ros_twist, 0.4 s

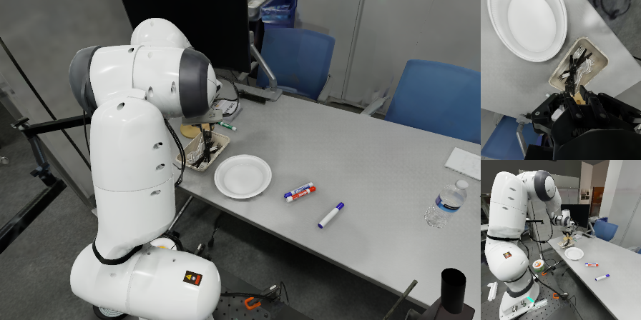R 590 331 168, 18 15 -97, -57 82 2, 33. Camera -69 -267 866, 58 40 -71, 50 -86 -8

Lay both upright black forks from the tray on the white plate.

twist: {linear: {x: 0.015, y: 0.042, z: -0.059}, angular: {x: 0.00, y: 0.00, z: 0.00}}
gripper: {position: 0.034}
